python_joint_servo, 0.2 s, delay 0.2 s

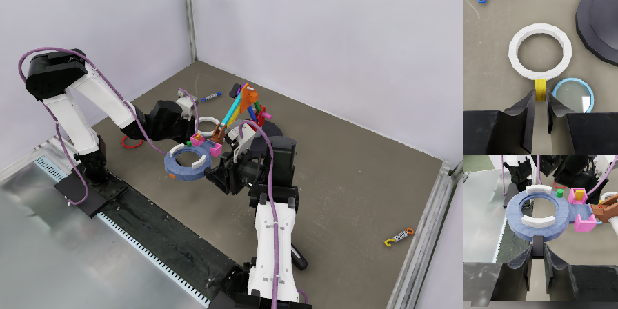R joints 28 43 29 -10 -63 -14, 117 -77 209, -6 98 -19, 99 3 -14, 16. L joints -34 84 21 29 -32 -18, 313 186 44, 88 3 -48, 3 -100 0, 15. Camera -230 -399 776, 54 42 -73, 60 -80 -1
right.servo_j([0.485, 0.752, 0.506, -0.175, -1.094, -0.252])
right.gripper.move(0.016)
left.servo_j([-0.600, 1.467, 0.362, 0.513, -0.554, -0.318])
left.gripper.move(0.015)

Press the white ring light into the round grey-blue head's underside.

right.gripper.move(0.000)
left.servo_j([-0.517, 1.075, 0.210, 0.393, -0.105, -0.093])
left.gripper.move(0.000)
